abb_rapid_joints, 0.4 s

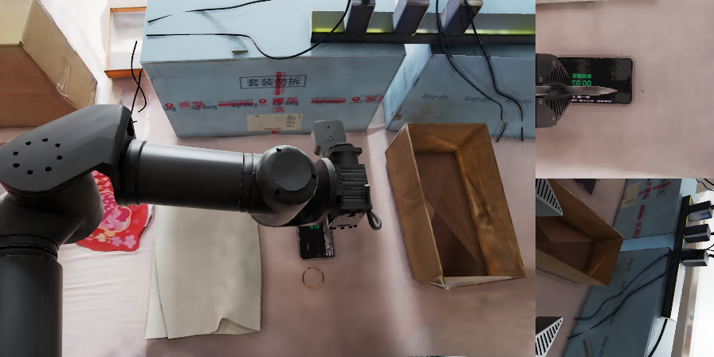R joints 25 -21 -75 -154 1 75 96, 266 -448 276, 75 31 -58, 38 -93 -1, 108. L joints -85 15 -102 -107 166 -7 80, 335 -86 69, 0 0 -100, 2 -100 0, 10. Camera 156 38 762, 36 -2 -93, -5 -100 0
T_ROB_R: MoveAbsJ [25.3,-20.5,-75.5,-154.1,0.6,74.7,95.9], vmax, fine, tool0;
T_ROB_R: g_MoveTo 107.8;
T_ROB_L: MoveAbsJ [-84.8,14.9,-101.9,-106.5,166.2,-7.0,79.6], vmax, fine, tool0;
T_ROB_L: g_MoveTo 10.0;

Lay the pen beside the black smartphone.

T_ROB_L: MoveAbsJ [-83.8,8.3,-102.2,-98.3,166.3,-4.2,78.6], vmax, fine, tool0;
T_ROB_L: g_MoveTo 0.0;
